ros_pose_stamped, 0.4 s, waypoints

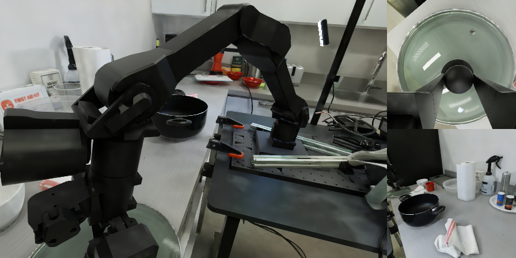R 329 415 69, 15 19 -97, 78 -62 0, 41. Camera 177 557 368, 17 -87 -46, -97 -22 7
pose: {position: {x: 0.3288, y: 0.4154, z: 0.0689}, orientation: {x: -0.894, y: -0.430, z: -0.112, w: 0.053}}
gripper: {position: 0.0406}

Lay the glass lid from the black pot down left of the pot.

pose: {position: {x: 0.3285, y: 0.4147, z: 0.0549}, orientation: {x: -0.894, y: -0.430, z: -0.111, w: 0.056}}
gripper: {position: 0.0000}
